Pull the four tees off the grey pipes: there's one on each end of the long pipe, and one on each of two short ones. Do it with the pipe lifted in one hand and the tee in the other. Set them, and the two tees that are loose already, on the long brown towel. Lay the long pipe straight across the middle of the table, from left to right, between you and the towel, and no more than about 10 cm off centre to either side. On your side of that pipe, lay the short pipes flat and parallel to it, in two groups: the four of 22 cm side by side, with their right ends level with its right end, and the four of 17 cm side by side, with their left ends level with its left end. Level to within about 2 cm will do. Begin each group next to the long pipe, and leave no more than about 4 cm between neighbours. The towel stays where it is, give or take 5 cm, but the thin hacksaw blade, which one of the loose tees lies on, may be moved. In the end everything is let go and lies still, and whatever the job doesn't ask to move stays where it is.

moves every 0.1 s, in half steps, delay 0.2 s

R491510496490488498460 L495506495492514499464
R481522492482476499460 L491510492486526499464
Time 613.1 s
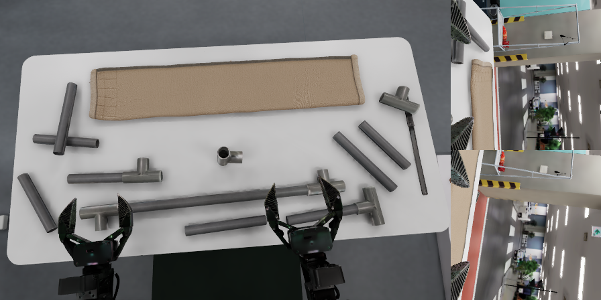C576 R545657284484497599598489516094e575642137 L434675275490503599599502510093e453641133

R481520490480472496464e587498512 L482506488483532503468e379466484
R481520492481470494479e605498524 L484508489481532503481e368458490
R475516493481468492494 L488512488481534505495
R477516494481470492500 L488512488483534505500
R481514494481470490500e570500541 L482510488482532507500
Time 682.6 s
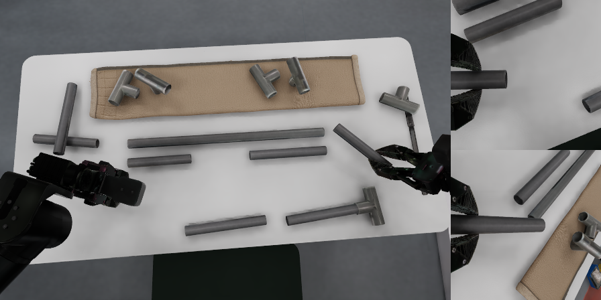C576 R604694297450577540563500577027e637613191 L446695274512599496477499403026e399619202

R428500483500488500490 L574498520500480500490
R426500484500488500490 L576498520500480500490
R424500484500488502490 L576502520500482498490e547516545
R425498486500488502490 L574506520500480498490e546510547
R428498485500488500490 L559518519500480500490
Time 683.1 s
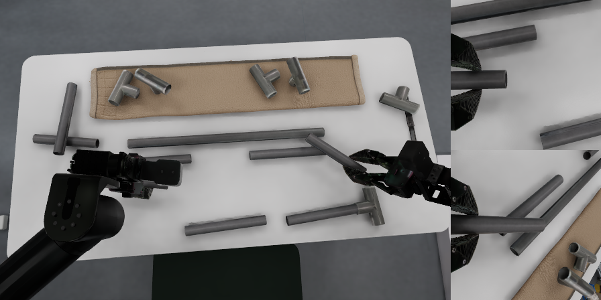C576 R587694293446577536556500583027e636615191 L463695279513599499495499400026e410627210

R427498486500486500490 L556530515500482500490
R426498484500486500490e482526509 L531540508500490500490
R426498484500488500490e480528510 L516542503
R422496483502488502490 L500540498
R425498486502488500490 L503532496
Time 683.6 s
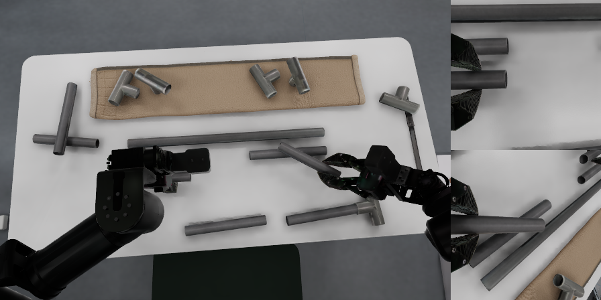C576 R570695289443577530547500588027e633619194 L475701283513599501509500400026e421631217

R426500484500488500490 L502518498
R426498484500486500490 L502506498
R425496486500486500490 L500502498500500500514e497494506
R426496484500488502490 L500502498500500500513e497492506
R424498484500488502490 L498500500500500502512
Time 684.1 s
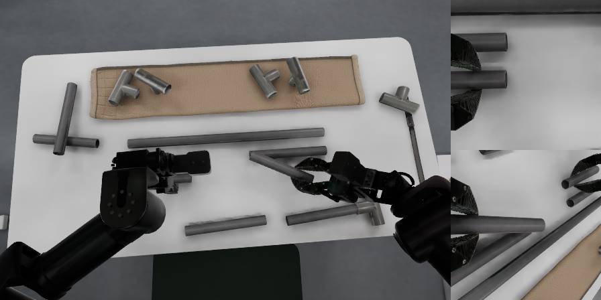C576 R552694286441577524537500593027e628625197 L475706282513599501509500400026e422633216

R428500485500488500490 L498500502500500500505
R426498484500486500490 L500490500
R426496484500486500490 L500480500
R426498482500486500490 L496462501
R426498482500488500490 L491450502
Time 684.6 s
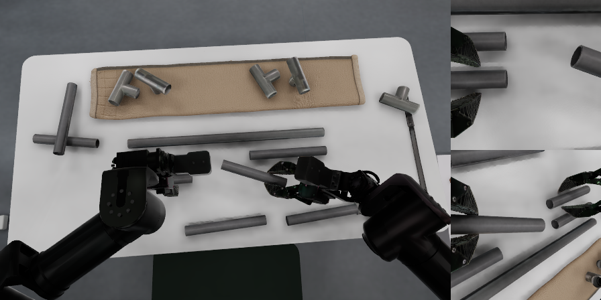C576 R532694282438577517527500596027e620630204 L475704282514599500509499400038e420631216

R426498482500488500490 L471450503
R426498484500486502490 L453454501
R428498485500486500490 L436468502
R430502485500488500490 L435480502e452464485
R428500485500488500490 L429490499e451466481
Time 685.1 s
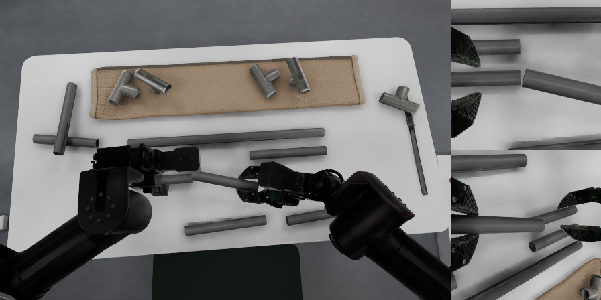C576 R515694278436576511517500598027e612634210 L469694282514599501509499400038e415627216

R430502483500488500490 L424490502
R430500485500488500490 L427494501
R430502483498488500490 L427496499
R432502485500488498490 L427496499
R432502485500488498490 L427496499
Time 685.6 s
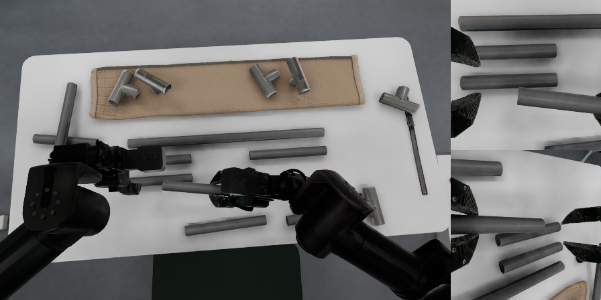C576 R495693274435576504506500600027e599636218 L450691282514599501508500400038e403619209

R430504483500486500490 L425496496
R432508485500488500490 L427496497
R461508491500492498490e464504510 L453498499
R471518493500494498490 L462498499
R471528495498494500490 L464500497
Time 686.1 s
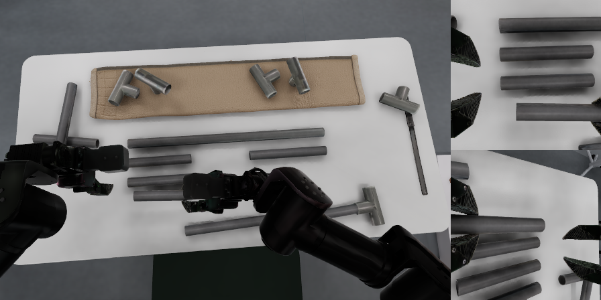C576 R480694271435576499497500600027e589637223 L435690282513599501509500400038e397614204

R469528490498492500490 L459498501
R487528495 L470498498
R496526499 L476498500
R500526500 L478500498
R498524498 L482500499
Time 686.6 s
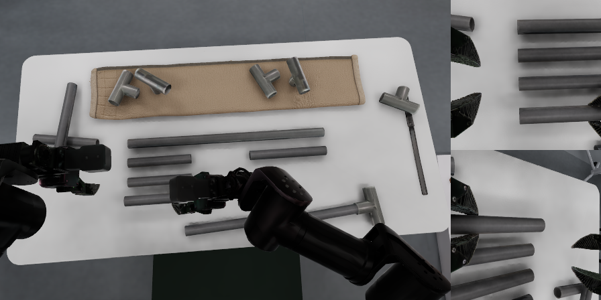C576 R474700270435576496493500600027e583638224 L427690281513599501508500400038e394611201

R501516496 L488500500
R503516496e503494507 L494500501
R500516498e502494509
R506520503
R504516501
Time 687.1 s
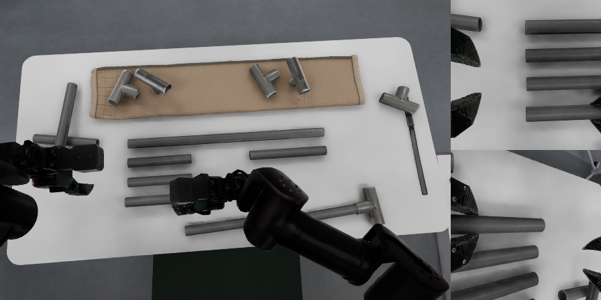C576 R474703269435576495493500600027e582638224 L424690281513599501509500400038e393610201

R502510500500500498514
R500506498500500500513
R500504498500500500511
R502506498498500498505
R504504501
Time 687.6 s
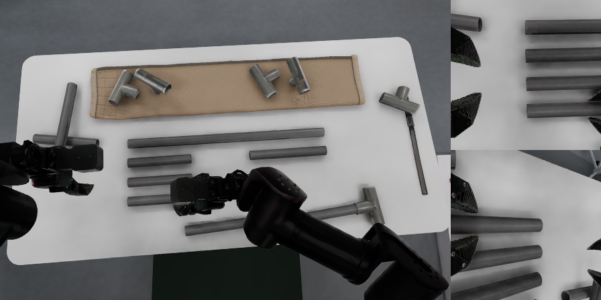C576 R473705269435576496493499600037e582638224 L424690281514599501509500400038e393610201

R502504500
hold
hold
hold
hold
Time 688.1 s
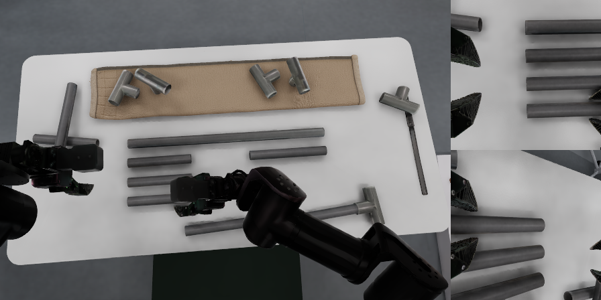C576 R474706269436576495493500600038e582638224 L424690281514599501509500400038e393610201

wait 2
R502492498 L492498511501484496515
R506484499 L482498521501468492515
R508472501 L479496527502462490512
R509466504 L481496525502462490505
R514460501 L481496527504462491500
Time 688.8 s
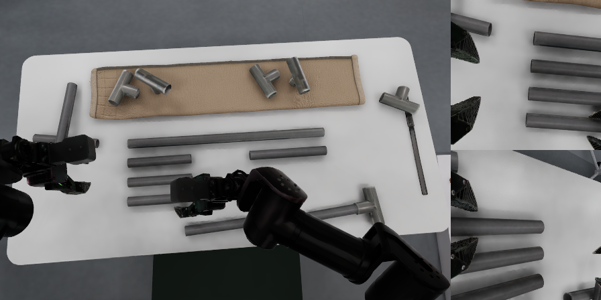C576 R475704269436577495493501600038e583637224 L421689284516599504524500403050e394611201

R519460497 L481496527504462491500
R530462493502498498500 L481498527504462489500
R537466489503498496500 L483498527506462489500
R541474485501498496515 L481496527506462491500
R542482479501498496515 L483496525506462491500
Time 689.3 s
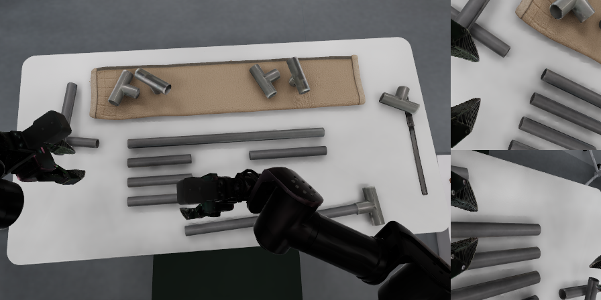C576 R480696267437578495492500600038e589636225 L416688291522597514556499417052e396614202

R546488480503498496512 L481496527506462491500
R547490476501498496505 L481498527508462491500
R548494474501498494500 L483496527508462491500
R545494476 L483496525508462491500
R546494474501498496500 L483496527509460494500
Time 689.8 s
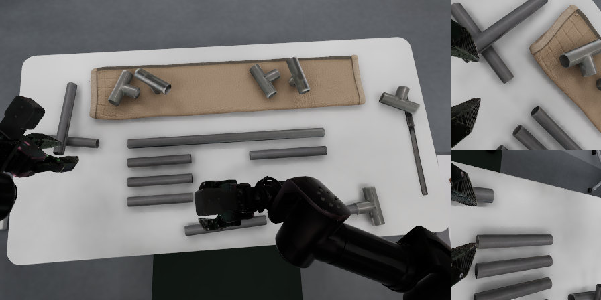C576 R493692262441581494490500600053e600633222 L409687298520594528583499444052e400620203

R548496474499498494500 L483496525509460494500
R545494476 L485496526509462494500
R541496479501498496500 L483496525509466494500
R525498486 L491498517507478495500
R518496489 L491498515507480497500
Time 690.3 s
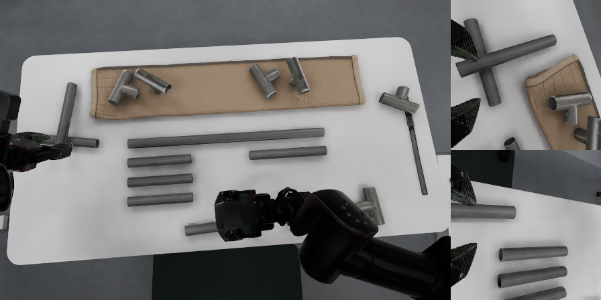C576 R505692256445583494489500599053e609630219 L403686305512590541597499474052e408627205

R521498488500498498500 L489500516507476497500
R521498488 L493500515505478497500
R512498492 L496498511505486497500
R509498494 L496494511505488497500
R509496494 L492498511504484499500
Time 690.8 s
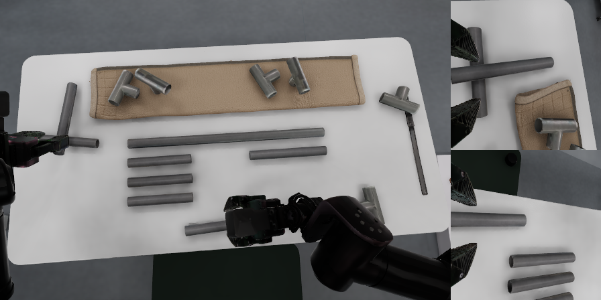C576 R509691254446584493488500599053e613628217 L401686308506588547600498491052e415632208

R511498494500500498500 L494498513504484499500
R511498494 L495498513505484497500
R509498494 L494496511504486499500
R507498497 L501498506504492499500
L503500505
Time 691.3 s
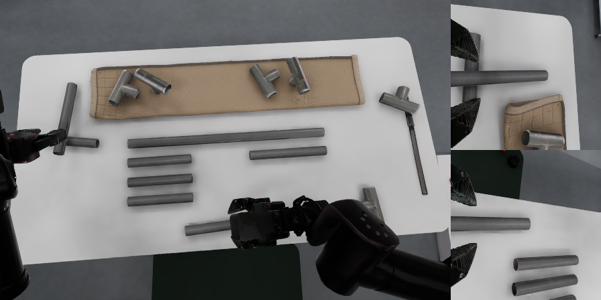C576 R512691252447584493487500599053e615628216 L398685311499587550600498505052e419635210

hold
hold
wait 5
R494518499 L501518504
R490534498 L500534510
R489548496500498498500 L502550511
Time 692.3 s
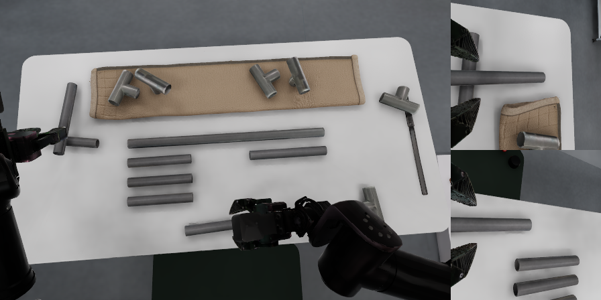C576 R512691252446584493487500599053e615628215 L398686312499586551600498506052e422636211

R489552496 L500552510
R489548496 L502546509
R493542495 L502540509
R494534497 L501532508
R494530497 L501524508
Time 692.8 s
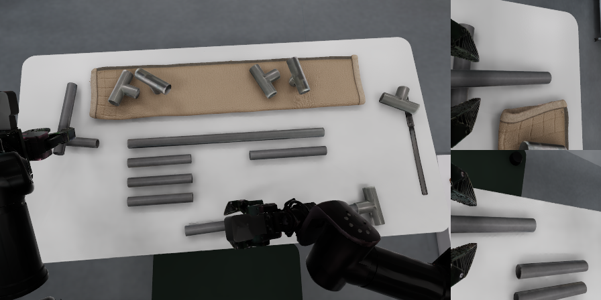C576 R509701252447584493486499599053e612631214 L398697314499586551600498506052e425638211

R496518499500500500460 L499512506500500500460
R500508500500500500460 L501502504500500500460
R502504502500502498460 L502496502500500500460
R502504502500502498473 L502496502500500500473
R502504502500500498475 L502498502500500500474
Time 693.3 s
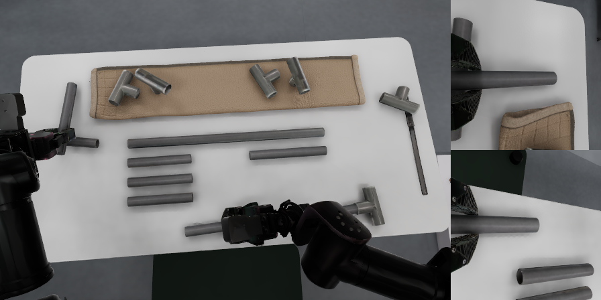C576 R507705251447584493486500599026e611632214 L398701315499586551600498506027e426638212

R502504502500500500475 L502498502500500500474
R502504500500500500475 L500498502500500500474
R502484500 L500480500
R502464500 L500462500
R500442502 L497440504
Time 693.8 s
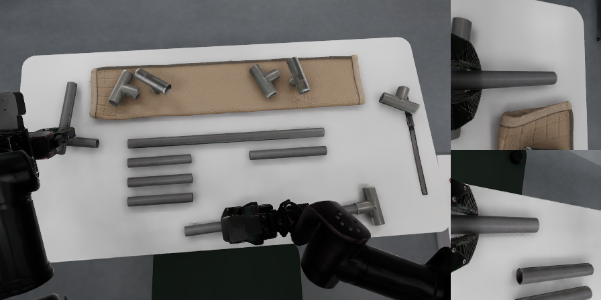C576 R508705251447585493486500599026e611632214 L399700315499587550600497506026e426637213

R495430503 L495432503
R495452503 L495456505
R495478503 L495482505
R498494500
R496494499
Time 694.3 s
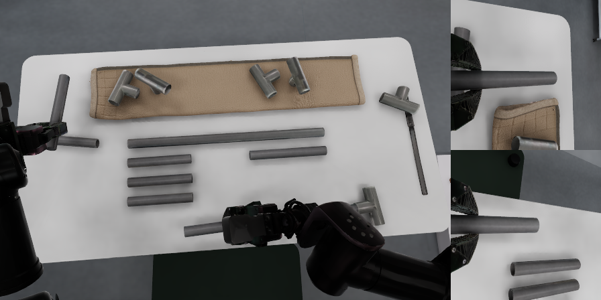C576 R508695252447585493487500599026e612630216 L399690316499586551600498506026e424635214

R496494499
R496494499
R496496499
R498496500
hold
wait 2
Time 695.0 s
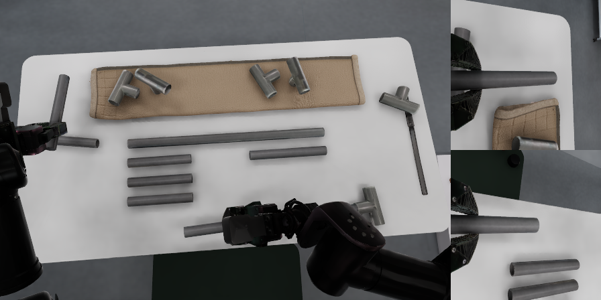C576 R508695251447585493486500599026e612629216 L398689316499586551600498506026e423635214

hold
R519500510 L517488497500506502490
R535500519500502500490 L534474494502512502490
R555502531 L548464493504518503490
R561502532500504498490 L555464488501520504490
R565504534 L563472487501520504490
R563504534498504500490 L569478488503520505490
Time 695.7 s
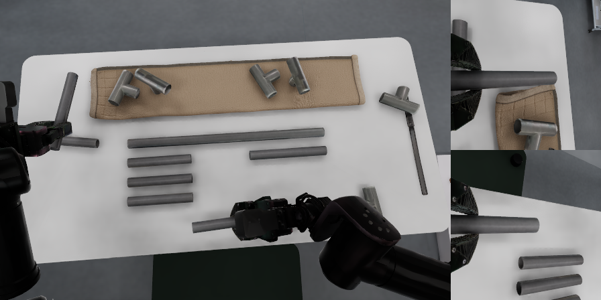C576 R516694256447584494487499599026e618626214 L407683314503586551600499495026e423636212

R567504535 L578492486502520502490
R569504535500506498490 L590500486502522500490
R567504535 L576502486502520502490
R565504532 L578504486502522502490
R567504533498504500490 L578504484502522502490
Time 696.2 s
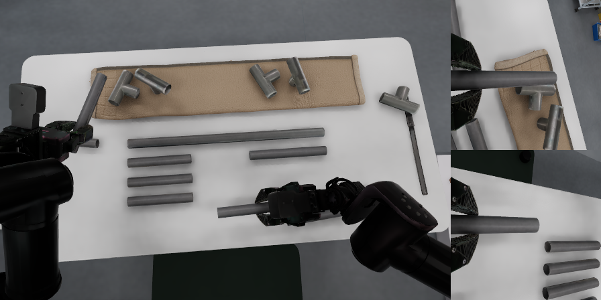C576 R530693263446584495489499599026e625620211 L422679312509585553598503480026e427640209

R567504535 L576504484504520503490
R567508535500506500490 L574504485504520503490
R565510534 L576504486504522503490
R558524527 L576502486504522503490e525516488
R551536524 L578502484502520502490e528516489
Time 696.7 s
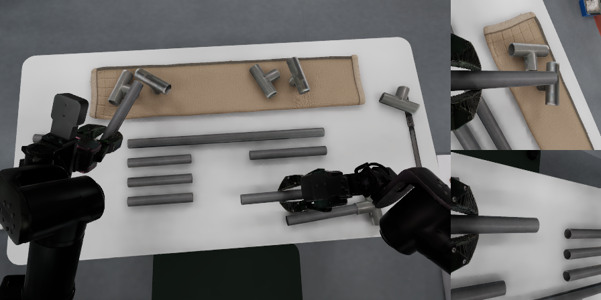C576 R547694272446584496491499600026e629616209 L442679308517583553592506461026e429643205

R532544512 L584506483502520500490
R516548503498504498490 L578502486504522501490
R503542496e487524495 L576502486504522501490
R503536496e487522495 L576502486504520501490
R501520496 L578502484502520500490
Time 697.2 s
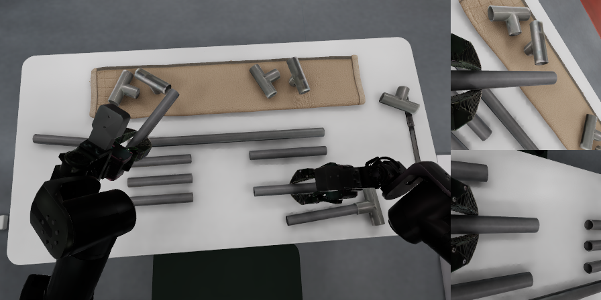C576 R553703276446584497493499600026e629617208 L460679305524582551583509446026e434646203

R502508498 L576502484504520501490
R502502500500500500514 L578500486504522501490e532514492
R502502500500500500513 L578500486504522501490e534514492
R502504500500500500512 L581504482502522500490
R504504501498500500505 L574504483504520501490
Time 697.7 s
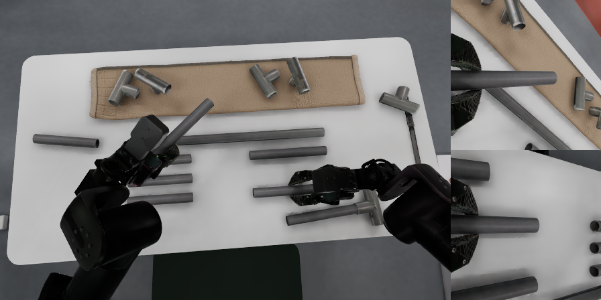C576 R553705275446584496493500600030e628619208 L476679302532581549573512433026e438647202

R504492501 L576500486504520499490
R506480501 L576500486504520499490
R510462502 L576500486504520501490
R514450503 L578500486504522501490
R532450504 L578498486504522499490
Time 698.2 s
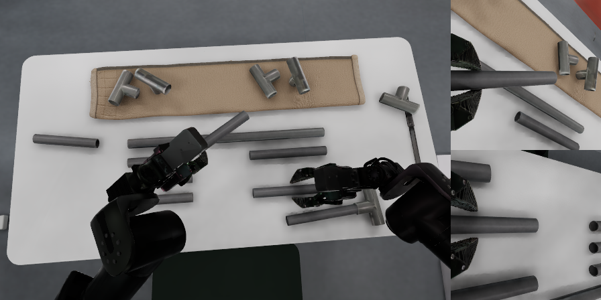C576 R554702275446584495493501600038e629617207 L496680298540580545559514421026e443649202

R548454503 L576498486504520499490
R564470504 L576498488504520499490
R567480502 L576498488504520499490
R573492501 L574498487504520499490
R575496502 L576498486504520499490e510492522
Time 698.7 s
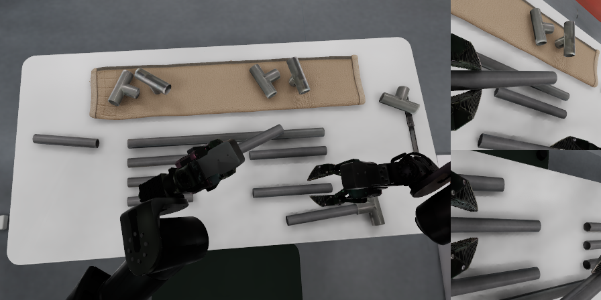C576 R566692276446584496492500600038e635610204 L515680295548578539544517412026e447649204

R575498502 L576498486504520499490e507490528
R575498500 L571496489506522501490
R575498500 L571500489504522501490
R575498502 L576502488504520499490
R575498502 L569518488505520497490
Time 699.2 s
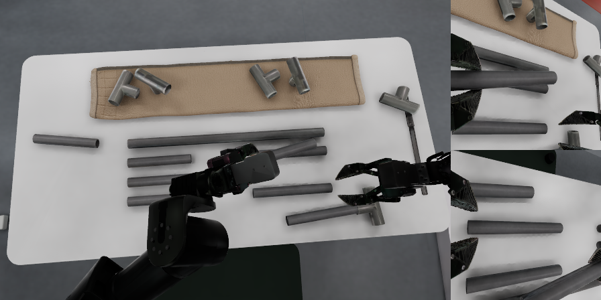C576 R584690276446584496492500600038e638605201 L533680291555577532527520406026e450647208

R575498502 L563534487505520497490e503492515
R571498501 L540554491502518498490e490492512
R565498502 L521562498504518501490
R538498501 L504544501502510502490
R528498501 L500540498
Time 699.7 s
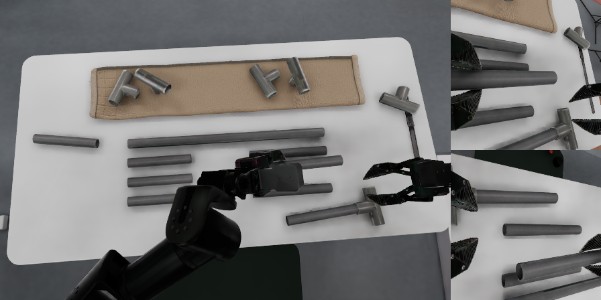C576 R601690276446584495492500600038e639603200 L546689289562574525511524403026e452646211

R524498500 L502540498
R528498503 L501544496e489498504
R514498503 L503536494e486494508
R504498503 L498526502
L502520500
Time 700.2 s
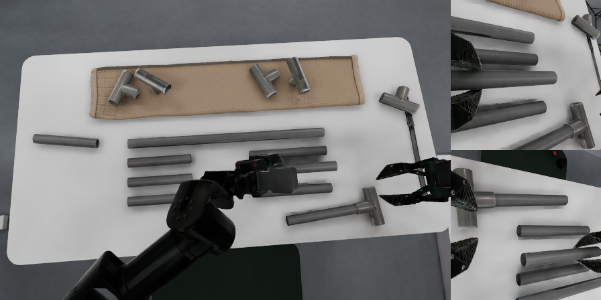C576 R606689276446584495492501600038e639603200 L546698288562575524509523403026e451646211

L502518500
L502512498
L505512497e490494508
L507512497e490492510
L498514502
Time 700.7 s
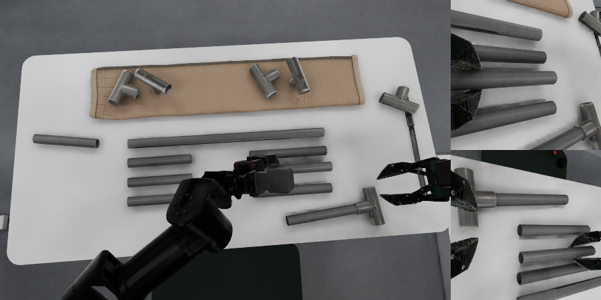C576 R606689276446584496492500600038e639603200 L546703289562575524509523403026e450646211

L500512500
L502506500500500498514
L502502498500500498513
L502500498500498500511
L500500500500498500505
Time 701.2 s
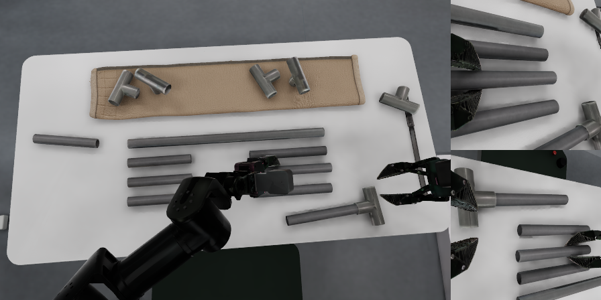C576 R606689276446584496492500600038e639603200 L546705289562575524509524403033e449645212

Le497496506
L504500499
hold
hold
hold
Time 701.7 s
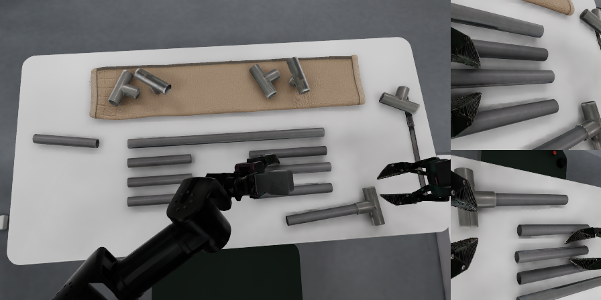C576 R606689276446584496492500600038e639603200 L546705289562575525510524403037e448645213

hold
hold
hold
hold
L496490499
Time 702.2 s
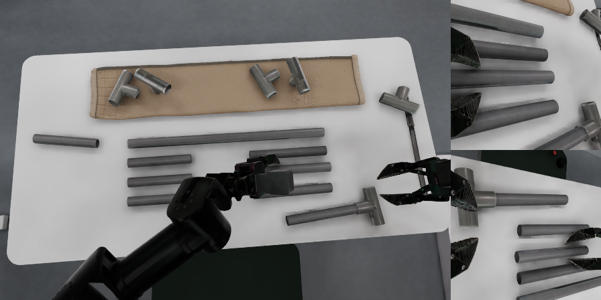C576 R606689276446584496492500600038e639603200 L546705289562575525510524403038e448645213

L494480497
L493460495
L491448492
L504446478495500495515
L516452460489498492515e490498500
L528468446488496490512e498506489
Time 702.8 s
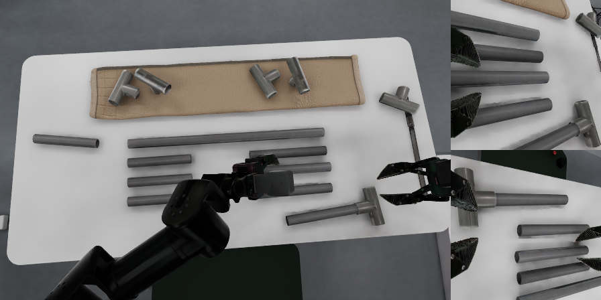C576 R606689276446584496492500600038e639603200 L545698287562575524510522403039e446645213

L535482443490496490505
R496502487500498498520 L542494437488496490500
R493502474502496498520 L545494435486496489500
R490504464500494498515 L542494437486496489500
R491508462498492498506 L539494444490496490500
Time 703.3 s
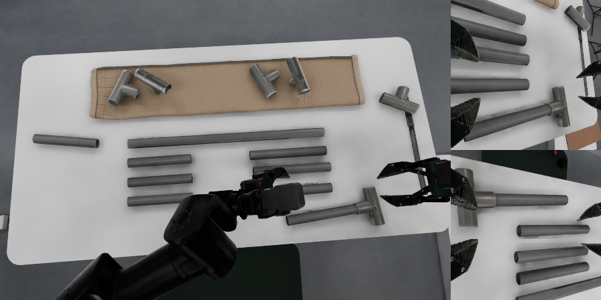C576 R606689275447584496492499600052e640602199 L553692272567572518516510402052e447647209

R491506472 L528496460493498493500e505506487
R494506477 L522498468493498493500e499504492
R494504477500496498500 L517498475495498495500
R494504477 L517498473495498495500
R495504481498496500500 L517496477495498495500
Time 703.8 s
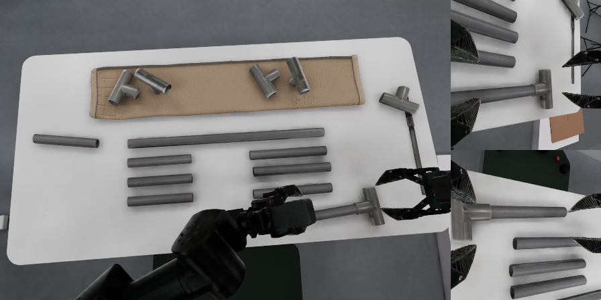C576 R604689270448585495488499599057e642598196 L559692263571569515518503402052e450649204

R496504487 L511496486
R498504489 L508496489
R496504487500498498500 L510496490498498498500e495498505
R497504485 L513498486497498495500e495498505
R497504485 L506498489
